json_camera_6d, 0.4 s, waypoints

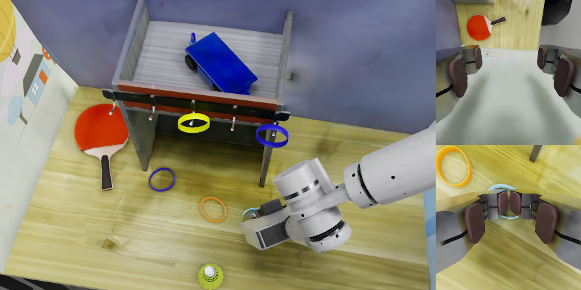R 103 177 1120, -15 8 99, 94 -30 17, 20. L -425 -119 712, 2 47 88, -15 88 -46, 102. Camera 1092, 0 -46 -89
{"right": {"position": [0.103, 0.177, 1.120], "rotation": [-0.306, -0.951, 0.035, 0.940, -0.297, 0.167], "gripper": 0.020}, "left": {"position": [-0.425, -0.119, 0.712], "rotation": [0.988, 0.121, -0.092, -0.150, 0.876, -0.459], "gripper": 0.102}}

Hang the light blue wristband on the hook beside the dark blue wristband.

{"right": {"position": [0.118, 0.187, 1.114], "rotation": [-0.304, -0.952, 0.040, 0.943, -0.294, 0.157], "gripper": 0.018}, "left": {"position": [-0.425, -0.119, 0.711], "rotation": [0.989, 0.119, -0.092, -0.149, 0.876, -0.458], "gripper": 0.102}}
